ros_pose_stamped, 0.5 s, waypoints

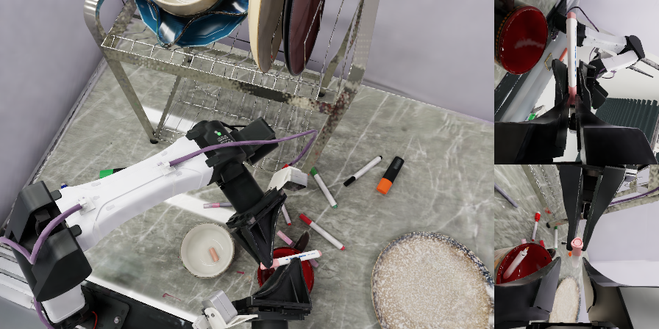R 212 -66 188, 93 33 -16, 27 -31 91, 38. L 214 -31 211, -51 -80 -32, 13 -44 89, 11. Camera 169 -9 760, 32 11 -94, 33 -94 0
right_pose: {position: {x: 0.2117, y: -0.0655, z: 0.1876}, orientation: {x: 0.550, y: 0.525, z: 0.594, w: 0.263}}
right_gripper: {position: 0.0383}
left_pose: {position: {x: 0.2140, y: -0.0313, z: 0.2105}, orientation: {x: 0.809, y: -0.089, z: -0.258, w: 0.521}}
left_gripper: {position: 0.0110}

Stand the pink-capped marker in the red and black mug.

right_pose: {position: {x: 0.2196, y: -0.0618, z: 0.1943}, orientation: {x: 0.548, y: 0.516, z: 0.606, w: 0.257}}
right_gripper: {position: 0.0384}
left_gripper: {position: 0.0000}
